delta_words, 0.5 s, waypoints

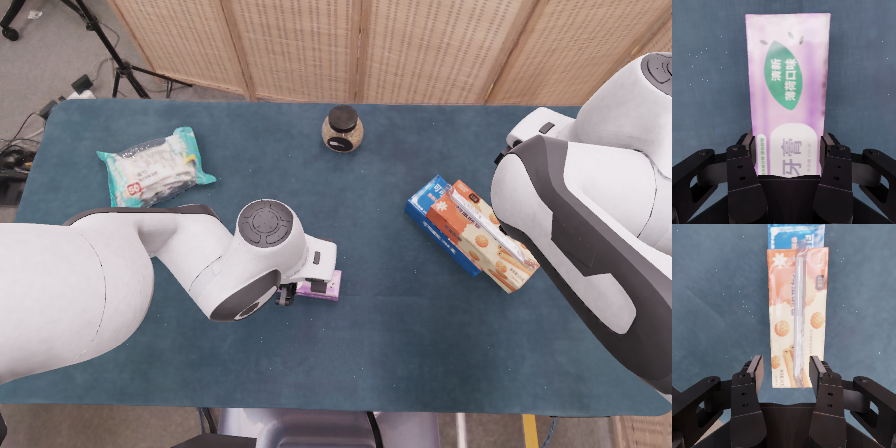R 298 603 238, 0 100 0, 74 0 67, 42. L -83 805 184, 1 100 1, -13 1 -99, 48. Camera 842, 0 94 35, 100 0 0

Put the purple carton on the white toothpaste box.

R left 1 down 2 near 4 cw 1 open 1 L left 30 up 70 away 10 tipnear 1 tipleft 1 close 39
